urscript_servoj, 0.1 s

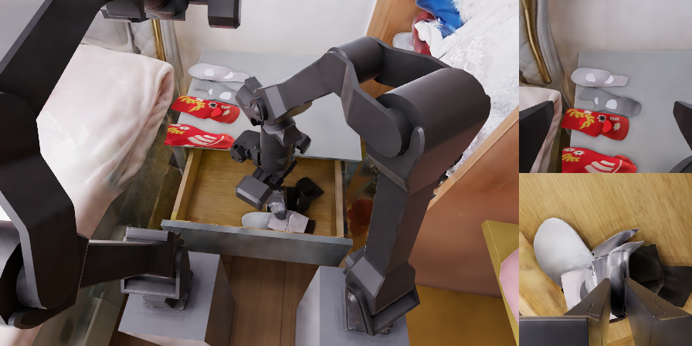R joints 35 105 54 -38 0 -27, 239 6 307, 1 0 -100, 88 -47 1, 7. L joints 0 70 74 -45 0 0, 349 160 611, 75 -1 -66, -1 -100 0, 86. Camera -108 0 879, 55 6 -84, 11 -99 0
servoj([0.6088, 1.8357, 0.9423, -0.6661, 0.0008, -0.4761]) # right
rq_move(234) # right
servoj([0.0027, 1.2187, 1.2862, -0.7884, 0.0077, 0.0042]) # left
rq_move(0) # left

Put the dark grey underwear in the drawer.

servoj([0.6137, 1.8894, 0.8890, -0.5726, 0.0021, -0.4693]) # right
rq_move(255) # right
